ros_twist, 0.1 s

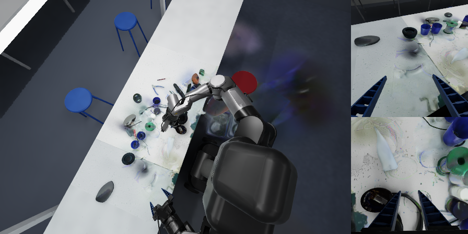R 384 -157 79, 5 33 -94, 100 -9 2, 39. L 252 298 137, 79 -25 -56, -30 -95 1, 101. Camera 264 -15 1053, 10 -22 -97, -91 -41 0

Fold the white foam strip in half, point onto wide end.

right_twist: {linear: {x: 0.020, y: -0.065, z: 0.002}, angular: {x: 0.05, y: -0.02, z: -0.13}}
right_gripper: {position: 0.038}
left_twist: {linear: {x: 0.000, y: 0.000, z: 0.000}, angular: {x: 0.00, y: 0.00, z: 0.00}}
left_gripper: {position: 0.101}
